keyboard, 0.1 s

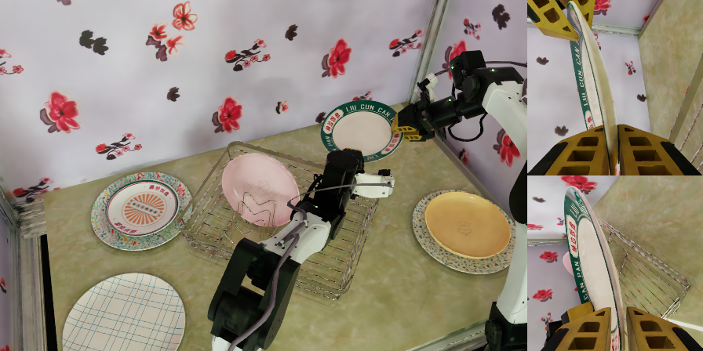R 293 712 795, -77 61 18, 62 78 4, 9. L 194 742 739, 38 21 90, 2 97 -24, 5. Camera 964, 0 73 68, 100 0 0

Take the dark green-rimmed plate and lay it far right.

R> x9 L> a1 x5
